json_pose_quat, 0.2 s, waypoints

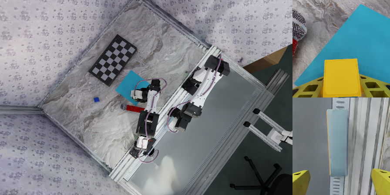R -60 14 115, -1 26 -97, 100 7 0, 76. L 249 59 31, 57 43 -71, 64 -77 5, 30. Camera 113 105 1087, 7 -8 -99, -78 -63 0
{"right": {"position": [-0.060, 0.014, 0.115], "rotation": [0.093, -0.676, -0.726, -0.089], "gripper": 0.076}, "left": {"position": [0.249, 0.059, 0.031], "rotation": [0.108, -0.864, -0.325, -0.368], "gripper": 0.030}}

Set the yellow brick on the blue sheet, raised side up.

{"right": {"gripper": 0.075}, "left": {"position": [0.247, 0.069, 0.023], "rotation": [0.143, -0.862, -0.306, -0.378], "gripper": 0.000}}
